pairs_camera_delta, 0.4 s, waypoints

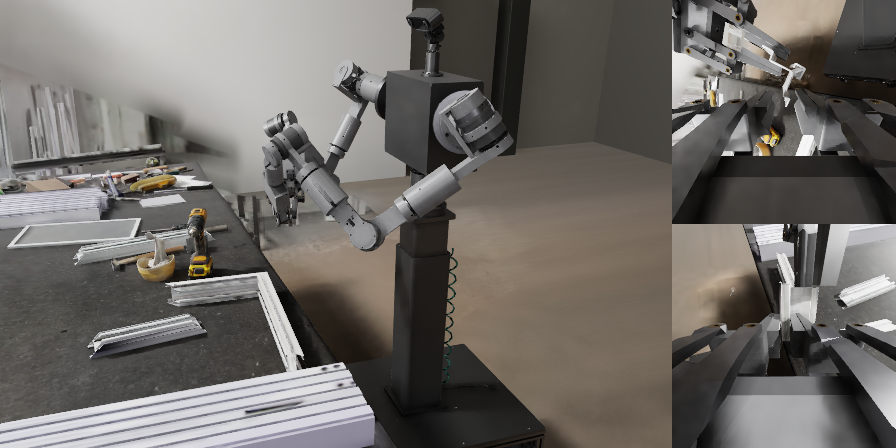R -137 -33 1881, 4 90 -44, -100 2 -4, 9. L -168 -26 1818, -4 42 91, 45 82 -35, 23. Base. Camera 864, 0 -94 -34

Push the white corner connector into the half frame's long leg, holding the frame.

R: position x=+0 y=+0 z=+0 rotation rx=+0.1 ry=+0.0 rz=+0.0 grip=-9 | L: position x=+0 y=+13 z=+24 grip=+2 | base forward=+0 left=+0 turn_left=+0.0
